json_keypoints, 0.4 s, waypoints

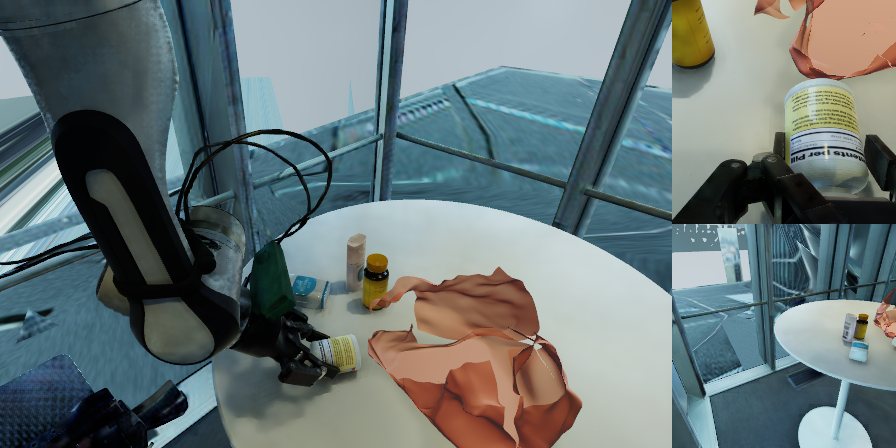R 471 -100 33, 63 -44 -64, -57 -82 1, 60. Camera 162 -391 544, 64 56 -53, 67 -75 0
{"arm": {"points": [395.8, -46.5, 109.9, 494.2, -66.6, 32.9, 448.6, -132.7, 33.8]}}

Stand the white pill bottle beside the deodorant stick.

{"arm": {"points": [398.5, -47.8, 102.9, 484.0, -85.8, 25.6, 463.9, -115.0, 25.9]}}
